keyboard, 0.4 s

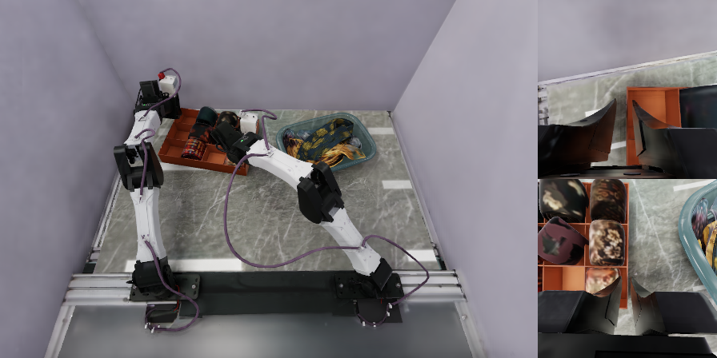R -66 767 576, 14 63 76, 99 -2 -17, 15. L -373 796 798, 14 58 81, 99 0 -17, 26. Camera 858, 1 86 51, 100 -2 0

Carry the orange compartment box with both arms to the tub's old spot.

R> d3 r61 s20 j1 z41 L> d2 r76 s17 i1 z4
